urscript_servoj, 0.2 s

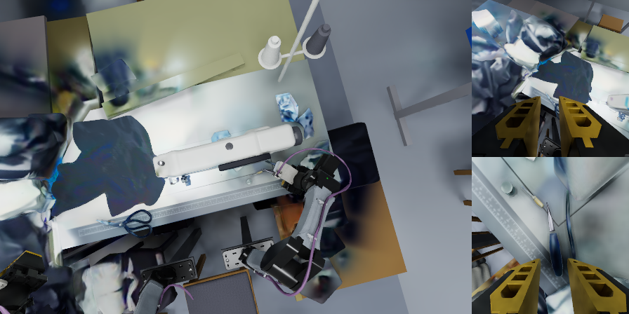R joints -48 109 75 -60 -19 -100, 258 -368 50, 21 27 -94, 78 -62 -1, 33. L joints 42 79 116 -84 10 11, 237 337 396, 61 32 -72, 46 -89 0, 22. Camera 309 -182 952, 8 -2 -100, -24 -97 0
servoj([-0.8453, 1.9032, 1.3056, -1.0421, -0.3388, -1.7496]) # right
rq_move(164) # right
servoj([0.7379, 1.3868, 2.0262, -1.4598, 0.1797, 0.1909]) # left
rq_move(196) # left

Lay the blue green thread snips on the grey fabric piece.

rq_move(167) # right
servoj([0.7367, 1.3833, 2.0338, -1.4551, 0.2095, 0.2079]) # left
rq_move(195) # left
